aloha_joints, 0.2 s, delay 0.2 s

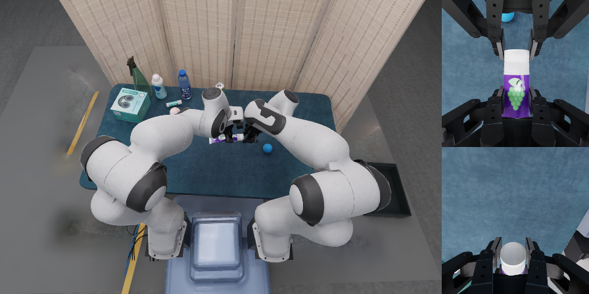R joints 17 -21 -7 -155 33 133 29, 376 -110 211, -2 43 -90, -100 -5 0, 30. L joints -24 -12 -11 -146 -23 142 24, 372 -43 214, 2 -25 -97, -100 -6 0, 29. Camera -194 1 1189, 46 0 -89, 2 -100 1
[-0.414, -0.208, -0.200, -2.552, -0.396, 2.475, 0.416, 0.34, 0.291, -0.360, -0.124, -2.706, 0.569, 2.324, 0.508, 0.36]

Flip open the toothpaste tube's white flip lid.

[-0.486, -0.206, -0.081, -2.618, -0.784, 2.550, 0.826, 0.00, 0.315, -0.296, -0.269, -2.686, 0.777, 2.221, 0.224, 0.00]
